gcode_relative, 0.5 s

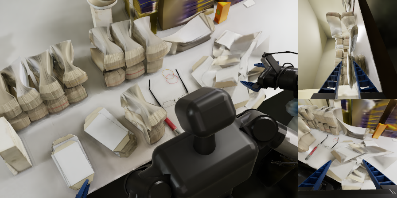R 236 -409 180, 74 32 -59, 37 -93 -4, 101. L 188 371 69, 70 -71 -4, -5 1 -100, 35. Camera -317 385 1667, 39 -23 -89, -50 -87 0

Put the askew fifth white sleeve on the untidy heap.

T2 G91 G1 X-19.0 Y-14.2 Z27.7 A2.8 B0.3 C2.7 S59.0
